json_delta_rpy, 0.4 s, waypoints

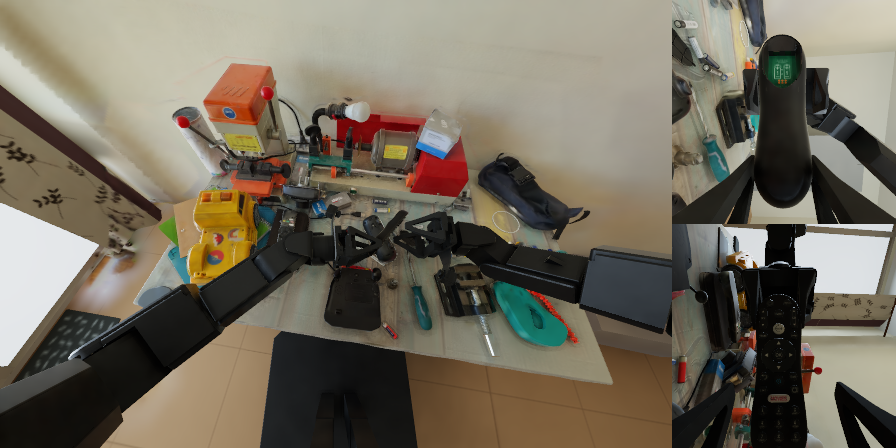R 437 -134 160, 8 99 7, -5 -7 100, 75. L 406 -64 158, 7 -100 -6, -6 -6 100, 42. Base. Camera 216 25 594, 49 -1 -87, 0 -100 1

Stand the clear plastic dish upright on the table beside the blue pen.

{"right": {"position": {"x": 10.1, "y": -50.6, "z": -15.6}, "rotation": {"roll": -9.6, "pitch": 5.5, "yaw": -3.8}, "grip": 1.00}, "left": {"position": {"x": -1.4, "y": 4.1, "z": 1.2}, "rotation": {"roll": 0.1, "pitch": -1.4, "yaw": -0.9}, "grip": 0.31}, "base": {"forward": 0.0, "left": 0.0, "turn_left": -0.1}}
